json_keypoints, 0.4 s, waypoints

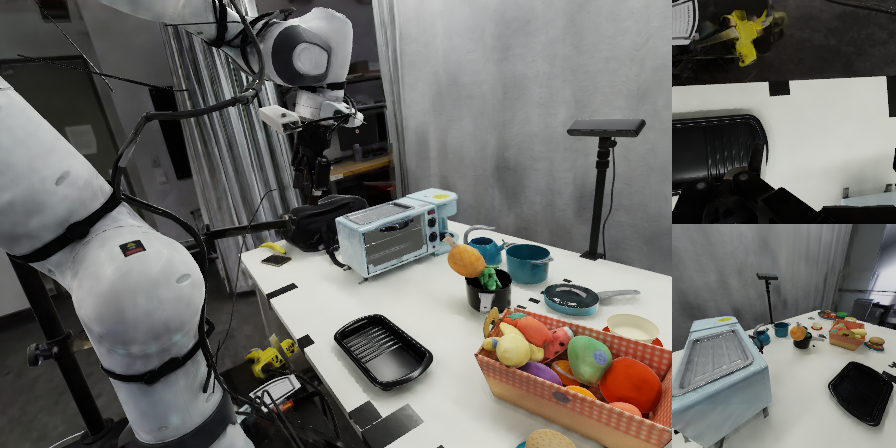R 319 238 402, -25 29 -92, 8 96 28, 87. Camera 65 -426 554, 41 86 -31, 86 -48 -18
{"arm": {"points": [349.6, 203.3, 513.0, 315.1, 186.5, 387.3, 323.5, 289.2, 417.0]}}

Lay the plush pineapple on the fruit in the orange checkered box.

{"arm": {"points": [480.5, 206.6, 507.3, 431.5, 192.8, 386.2, 483.7, 285.0, 402.0]}}
